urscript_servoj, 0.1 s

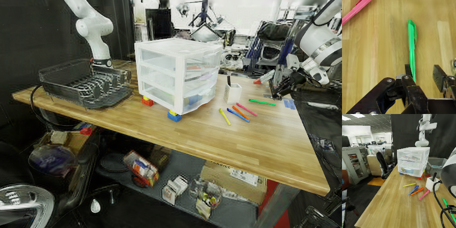R joints -20 46 -14 -99 69 144 52, 630 -331 71, 49 21 -85, 59 -79 15, 32. Camera 180 530 445, 74 -39 -54, -46 -89 1
servoj([-0.3489, 0.8105, -0.2448, -1.7192, 1.2117, 2.5124, 0.9159])
rq_move(159)

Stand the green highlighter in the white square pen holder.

servoj([-0.3431, 0.8315, -0.2662, -1.6923, 1.1632, 2.4823, 0.9547])
rq_move(158)
